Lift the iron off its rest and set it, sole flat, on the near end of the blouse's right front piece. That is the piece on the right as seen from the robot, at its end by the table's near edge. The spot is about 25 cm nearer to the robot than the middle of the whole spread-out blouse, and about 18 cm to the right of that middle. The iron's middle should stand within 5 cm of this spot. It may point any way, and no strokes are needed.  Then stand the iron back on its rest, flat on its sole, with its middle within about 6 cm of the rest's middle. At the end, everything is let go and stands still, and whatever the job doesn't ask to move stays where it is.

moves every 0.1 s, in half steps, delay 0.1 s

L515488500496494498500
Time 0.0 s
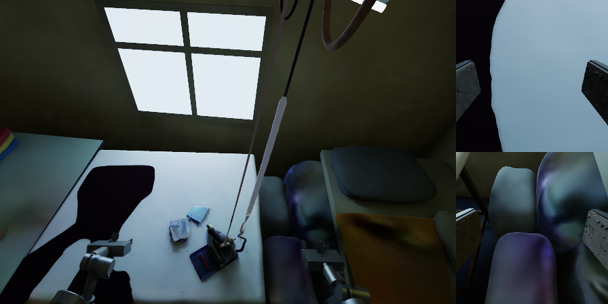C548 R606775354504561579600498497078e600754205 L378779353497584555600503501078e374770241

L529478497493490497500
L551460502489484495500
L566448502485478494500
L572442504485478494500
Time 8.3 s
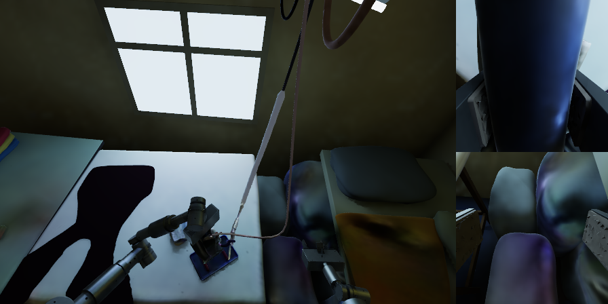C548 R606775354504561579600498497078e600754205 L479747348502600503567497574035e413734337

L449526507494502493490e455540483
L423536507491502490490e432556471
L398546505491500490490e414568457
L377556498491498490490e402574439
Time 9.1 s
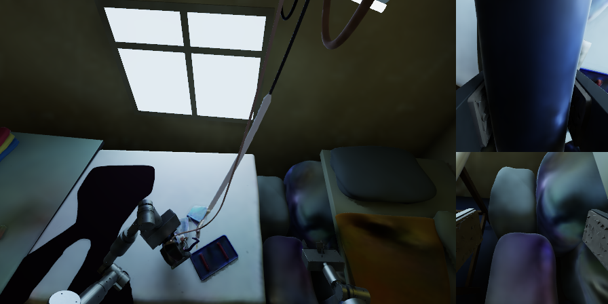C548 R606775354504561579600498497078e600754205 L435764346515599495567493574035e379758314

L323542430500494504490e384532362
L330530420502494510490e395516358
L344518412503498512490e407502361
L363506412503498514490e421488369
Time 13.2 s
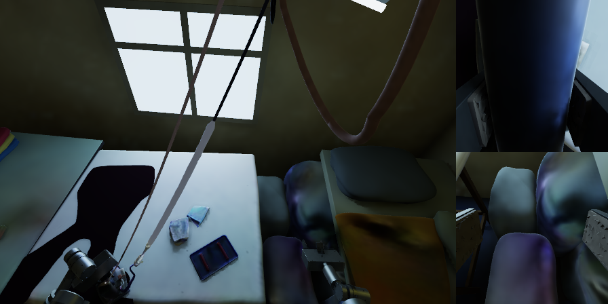C548 R606775354504561579600498497078e600754205 L374782313501600501567499575036e340756245

L498500499500500500465
L498500499500500500465
L500496500
L500492500
L500484500
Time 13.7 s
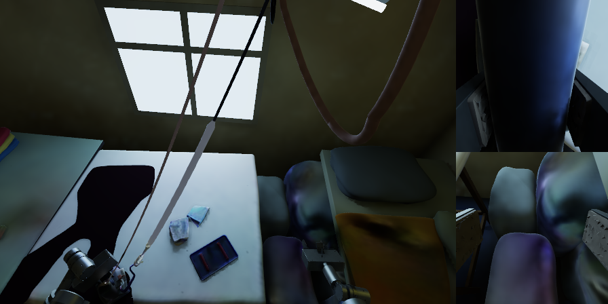C548 R606775354504561579600498497078e600754205 L374782313501600501567499575036e340756245

L500478500
L501464503
L498452504
L500436504
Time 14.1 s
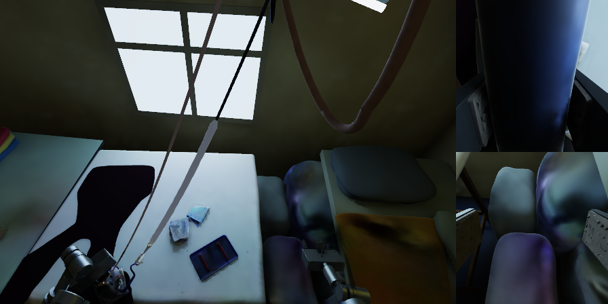C548 R606775354504561579600498497078e600754205 L374776312501600499567500575036e340757252

L500424504
Re500500500 L502454505e463476556
Re500500500 L501488507e447460502
L497462501
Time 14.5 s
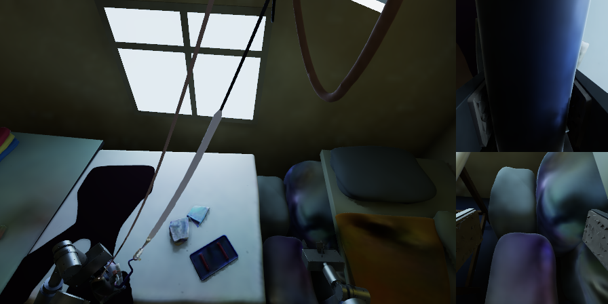C548 R606775354504561579600498497078e600754205 L374764313501600500567499574036e338757267

Re500500500 L496462498e468470545
L500448504e456452557
L499428502
L498424504
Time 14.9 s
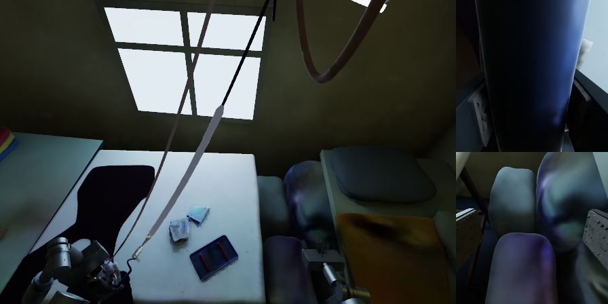C548 R606775354504561579600498497078e600754205 L374755312501600498566500575035e329748275

L500456506e457442536
L500488504e470466498
hold
hold
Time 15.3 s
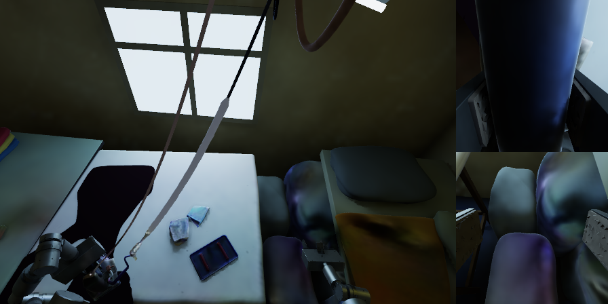C548 R606775354504561579600498497078e600754205 L374747313501600500567499574035e323740284

hold
hold
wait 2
L508504506498502499490e505502509
L535512526497506492490e522516529
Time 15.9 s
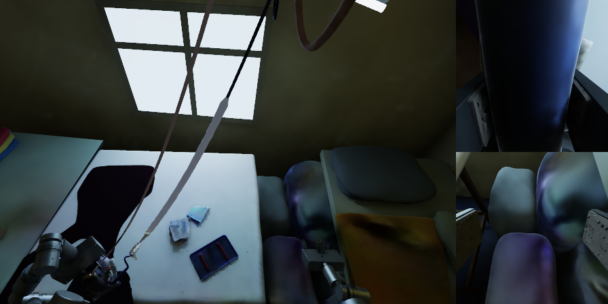C548 R606775354504561579600498497078e600754205 L374747313501600499567500574035e324741286

L573524553494514484490e549532553
L612534573491522479490e576542578
L646538586490530476490e600542597
L680538587491536479490e626536608
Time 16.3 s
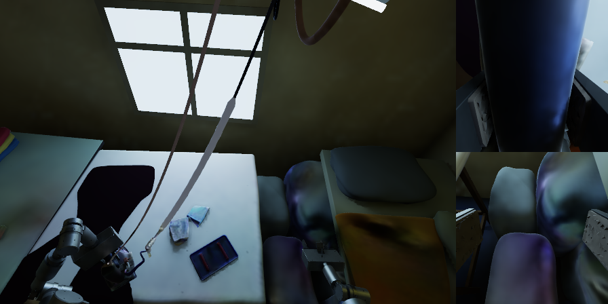C548 R606775354504561579600498497078e600754205 L391753325511599493576496565035e336746298

L706536578495542485490e646522616
L725534563499548493490e664506610
L731528543504550500490e672486601
L723524522511550505490e672472581
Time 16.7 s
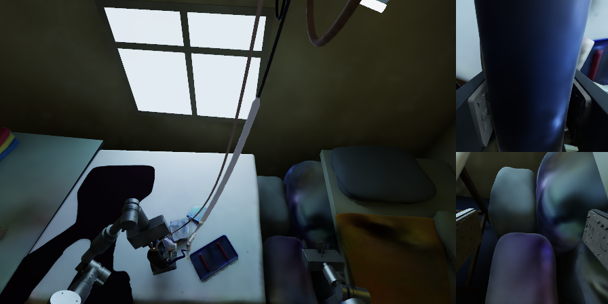C548 R606775354504561579600498497078e600754205 L429761340516598485590492543035e362750318

L705522504516548509490e665462561
L676518494519544512490e647456543
L642514488521536513490e624458526
L601510488518526510490e590466512
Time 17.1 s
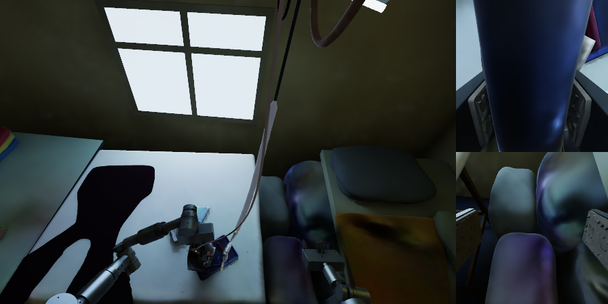C548 R606775354504561579600498497078e600754205 L476768342504600493600496505035e398743332

L558504492511516505490e552480505
L521498496504506502490e519492501
L504498500
hold
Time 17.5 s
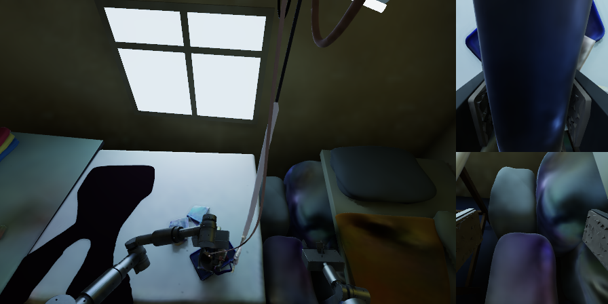C548 R606775354504561579600498497078e600754205 L487769341500600499600500495035e409739334

hold
hold
hold
hold
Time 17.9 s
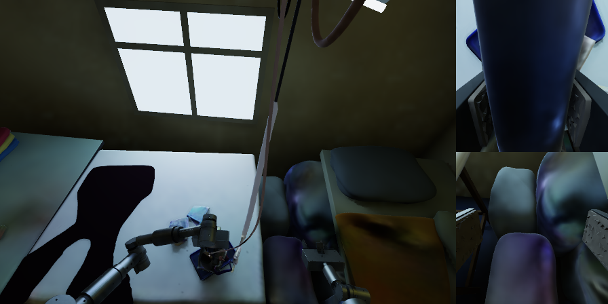C548 R606775354504561579600498497078e600754205 L487769341500600499600500495035e409739334

hold
L500524500e492510494
L500566500e478526484
L498574499e475528481
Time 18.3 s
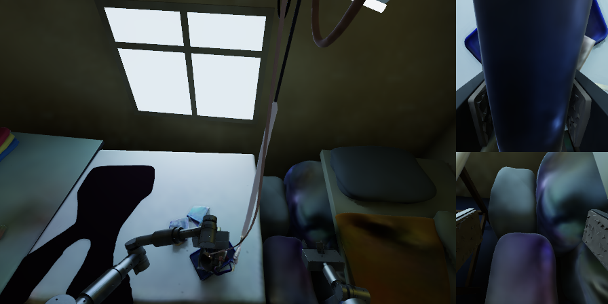C548 R606775354504561579600498497078e600754205 L487773340500600499600500494035e409740333

L496538498e487514490
L498508499
hold
hold
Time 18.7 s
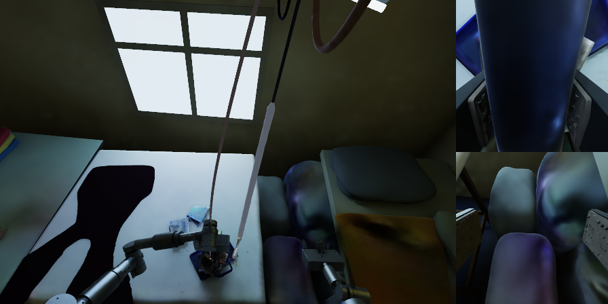C548 R606775354504561579600498497078e600754205 L488779340501600499600499494035e406742331

hold
L500502500500500500524
L500500500500500500524
L500500500500500500517
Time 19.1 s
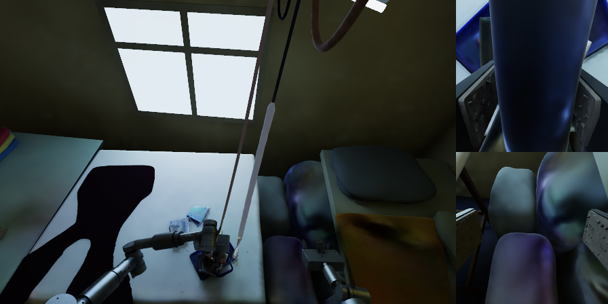C548 R606775354504561579600498497078e600754205 L488779341501600500600499494050e406742331

hold
hold
hold
L500480500500500500519
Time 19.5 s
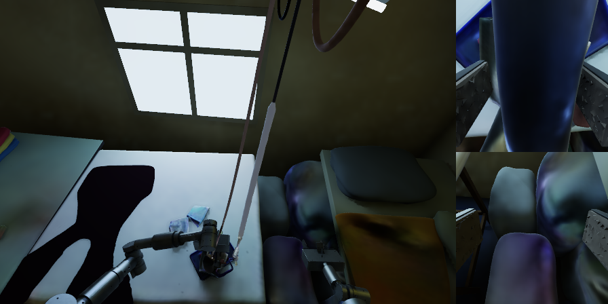C548 R606775354504561579600498497078e600754205 L488779341501600500600499494059e406742331

L500460500500500500519
L500434504500500500505
L501414509
L496404529
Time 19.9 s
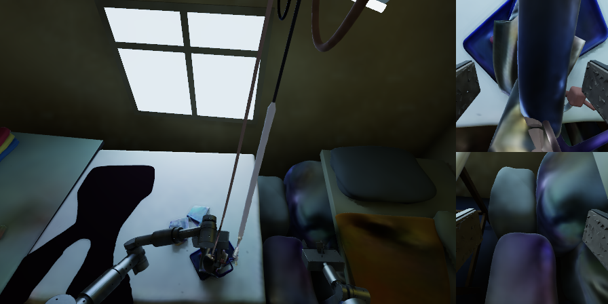C548 R606775354504561579600498497078e600754205 L486769342500600499600500494078e409738334

L490406544
L482414558
L476420568
L484456539
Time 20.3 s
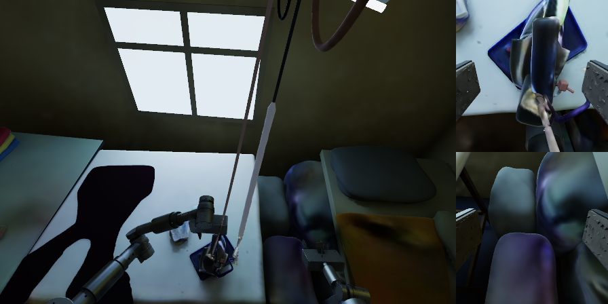C548 R606775354504561579600498497078e600754205 L484750351501600499600499494078e412728340

L496488509
hold
hold
hold
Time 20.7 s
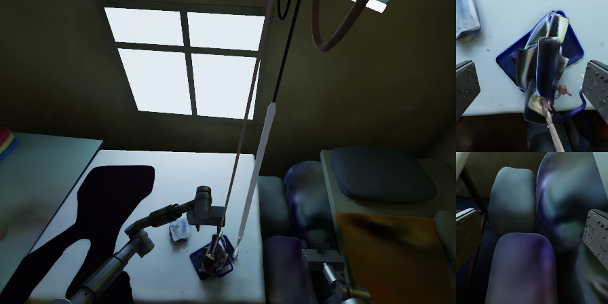C548 R606775354504561579600498497078e600754205 L482745355501600500600499494078e411724343

hold
hold
hold
hold
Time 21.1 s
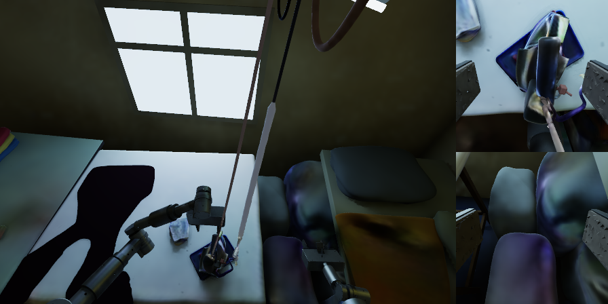C548 R606775354504561579600498497078e600754205 L482745355501600500600499494078e411724343

hold
hold
hold
hold
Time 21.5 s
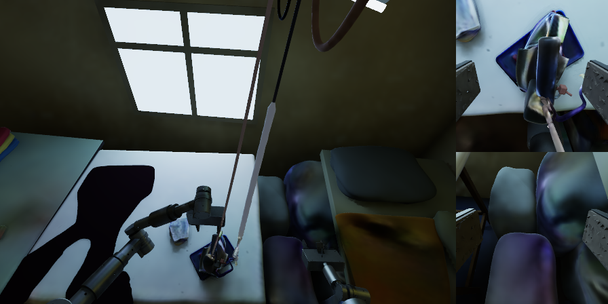C548 R606775354504561579600498497078e600754205 L482745355501600500600499494078e411724343

hold
hold
hold
hold
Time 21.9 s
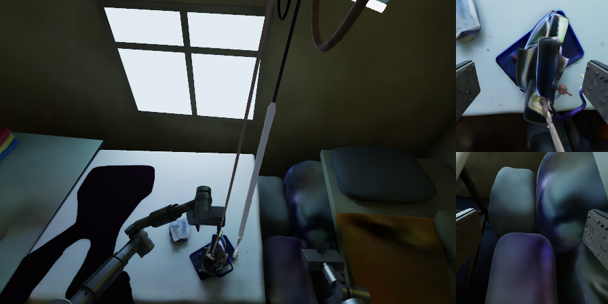C548 R606775354504561579600498497078e600754205 L482745355501600500600499494078e411724343

done
